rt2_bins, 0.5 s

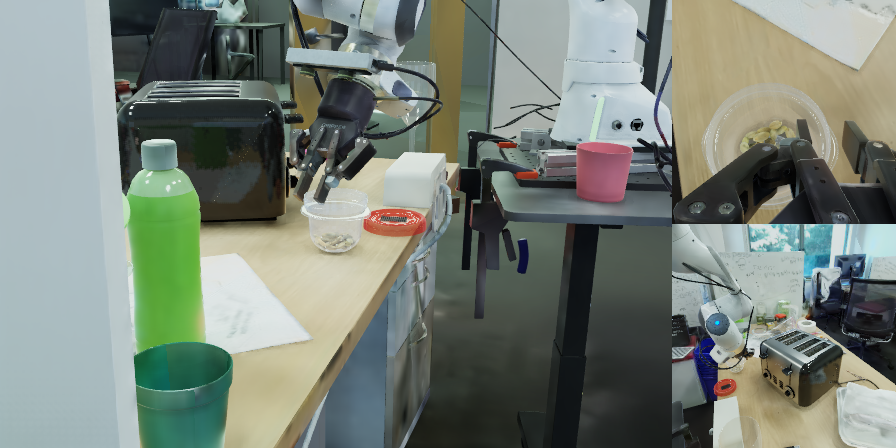R 468 390 73, 32 56 -77, 87 -50 0, 30. Camera 355 1415 344, 7 -95 -29, -100 -8 0

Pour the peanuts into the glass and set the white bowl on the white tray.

0 128 128 128 128 128 128 169
